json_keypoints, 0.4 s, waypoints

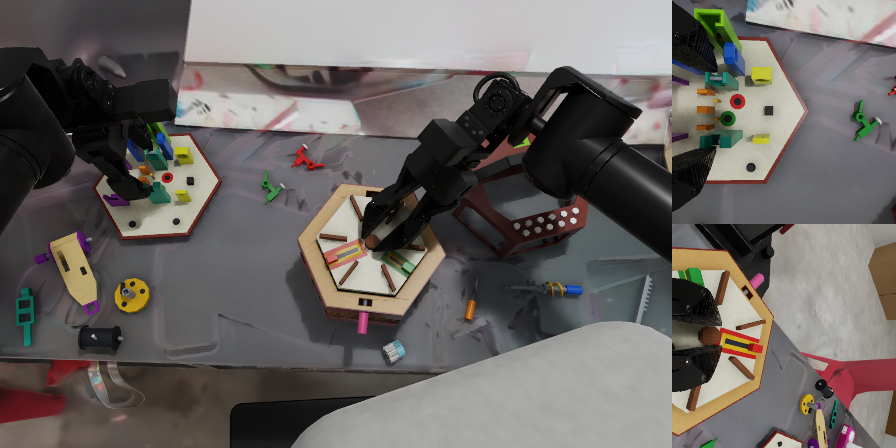R 378 -8 146, -44 64 -63, 82 58 1, 20. L 532 341 69, -2 -17 -98, -100 -2 3, 73. Camera 151 56 914, 31 -2 -95, -5 -100 0
{"right": {"points": [431.0, -84.4, 221.5, 361.5, -19.5, 145.7, 393.9, 3.4, 146.0]}, "left": {"points": [535.2, 361.6, 187.1, 485.9, 340.3, 70.2, 578.8, 341.9, 67.6]}}

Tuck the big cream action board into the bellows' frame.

{"right": {"points": [431.0, -82.8, 222.3, 368.8, -12.8, 146.6, 385.1, -1.2, 146.5]}, "left": {"points": [535.3, 361.8, 187.0, 506.8, 340.7, 69.5, 557.9, 341.6, 68.1]}}
